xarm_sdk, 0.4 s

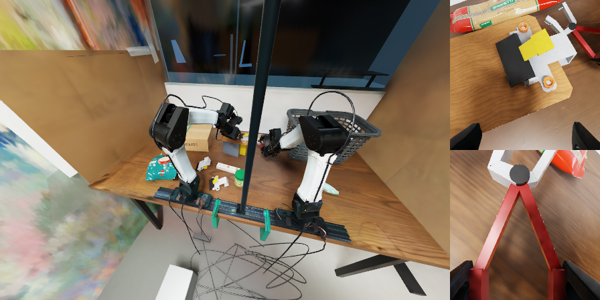R 431 -121 70, 72 13 -68, 49 -80 36, 69. L 370 95 192, 60 -35 -72, -49 -87 1, 70. Camera -296 9 621, 76 17 -63, 22 -98 0
right.set_servo_cartesian([431.3, -121.4, 69.8, 152.2, -39.3, 49.9])
right.set_gripper_position(532)
left.set_servo_cartesian([369.9, 95.1, 191.9, 178.9, -43.6, -28.6])
left.set_gripper_position(540)

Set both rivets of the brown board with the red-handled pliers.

right.set_servo_cartesian([441.8, -133.8, 97.3, 132.4, -35.4, 70.9])
right.set_gripper_position(516)
left.set_servo_cartesian([392.5, 60.9, 188.5, 179.7, -44.5, -28.7])
left.set_gripper_position(544)
